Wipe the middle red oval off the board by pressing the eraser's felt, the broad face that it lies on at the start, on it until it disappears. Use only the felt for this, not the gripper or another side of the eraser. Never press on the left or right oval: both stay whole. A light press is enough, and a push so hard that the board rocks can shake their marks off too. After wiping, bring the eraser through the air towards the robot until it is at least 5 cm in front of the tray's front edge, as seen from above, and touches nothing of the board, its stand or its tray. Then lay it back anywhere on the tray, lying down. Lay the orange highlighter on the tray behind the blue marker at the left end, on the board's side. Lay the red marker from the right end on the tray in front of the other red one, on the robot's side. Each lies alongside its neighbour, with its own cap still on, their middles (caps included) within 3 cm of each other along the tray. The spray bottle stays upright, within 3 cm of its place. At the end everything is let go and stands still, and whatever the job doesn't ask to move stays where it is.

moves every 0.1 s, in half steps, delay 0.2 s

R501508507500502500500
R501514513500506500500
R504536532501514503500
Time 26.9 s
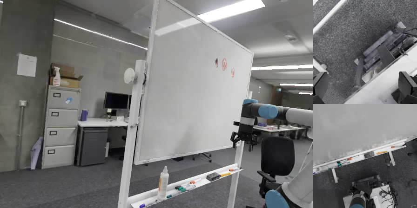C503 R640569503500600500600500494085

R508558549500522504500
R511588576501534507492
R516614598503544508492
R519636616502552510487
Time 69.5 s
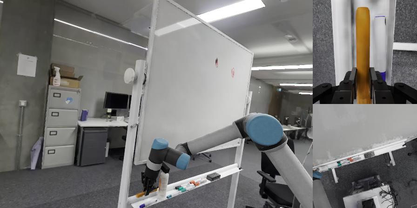C503 R504636471487598517562521425014

R493554512
R494548510
R494542510
R495530507
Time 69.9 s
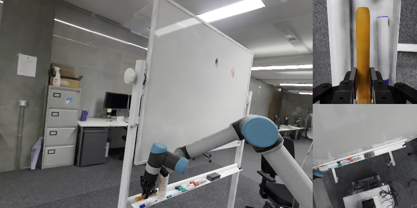C503 R503643473487598517562521425014

R496518505
R497510503499500502514
R497504501499500502507
R497502501499500502507
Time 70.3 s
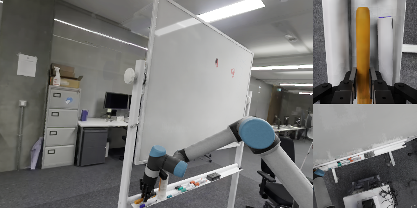C503 R503645473487598517562521425014

R497500501499500502507
R500502500
hold
hold
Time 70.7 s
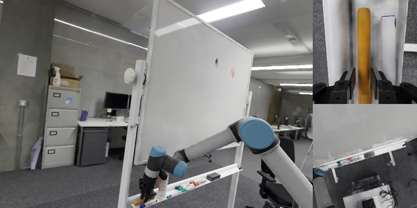C503 R502645474486598516562522425021

hold
R503494497
R503484497
R508462492
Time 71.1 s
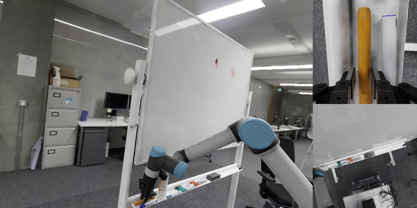C503 R503645473486598516562521425021

R509440489
R520422474502500501529
R530410459504500502529
R539408447504500502540
R544410441504500502540
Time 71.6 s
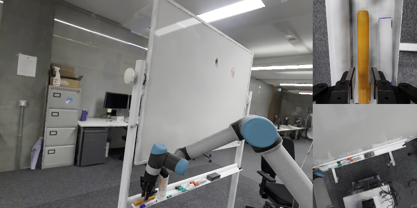C503 R504639472486598516562521425021

R539426447504500502540
R532440455503500503537
R522458468503500503525
R513472479501500503524
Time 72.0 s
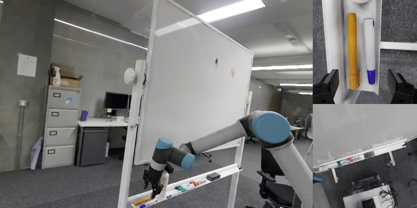C503 R509630466486597518562523425061

R505480487502500501512
R501486492
R500488494
R500490494
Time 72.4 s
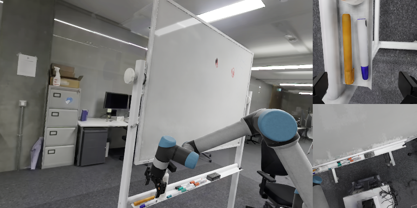C503 R511628464485597518562524425085

R498490495
R499492497
R499494497
hold
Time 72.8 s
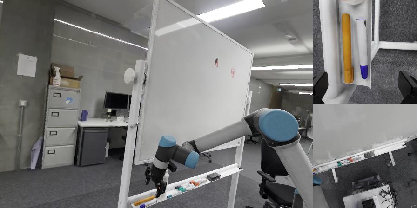C503 R511627463485597519562524425085

hold
hold
hold
hold
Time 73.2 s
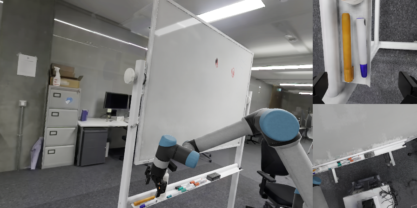C503 R511627463485597519562524425085

hold
hold
hold
hold
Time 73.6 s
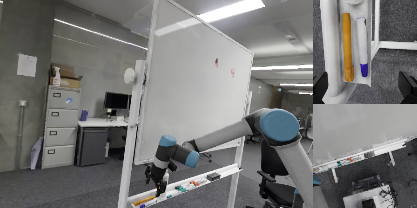C503 R511626463485597519562524425085

hold
hold
hold
hold
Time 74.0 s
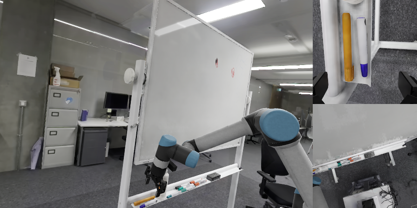C503 R511626463485597519562524425085

hold
hold
hold
hold
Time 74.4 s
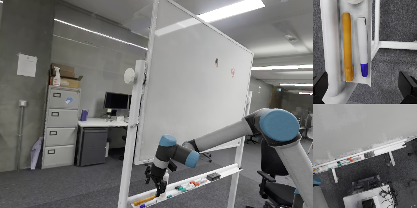C503 R511626463485597519562524425085

done
